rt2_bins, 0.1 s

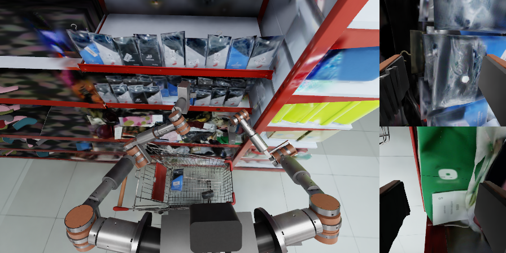R 546 -264 394, 8 -15 -99, 99 -8 9, 50. L 662 39 799, 87 -23 -44, -44 3 -90, 54. Camera 25 55 1538, 48 -2 -88, -4 -100 0

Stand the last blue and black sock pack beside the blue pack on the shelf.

0 128 128 128 128 128 128 78 128 128 128 128 128 128 61
